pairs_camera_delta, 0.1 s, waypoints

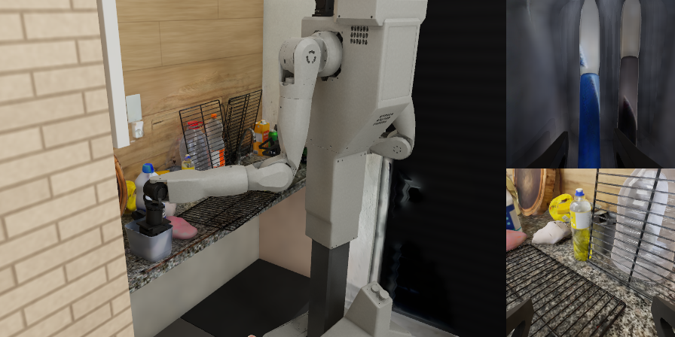R 47 -88 2104, -97 23 -11, -18 -33 93, 89. L -357 273 1588, -10 95 28, 62 -16 77, 33. Base. Camera 850, 0 -94 -34

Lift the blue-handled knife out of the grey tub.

R: position x=+0 y=+0 z=+0 rotation rx=-0.1 ry=+0.7 rz=-0.2 | L: position x=-2 y=+3 z=+1 rotation rx=+0.9 ry=+0.2 rz=+0.3 grip=-33 | base forward=-1 left=+0 turn_left=+0.0
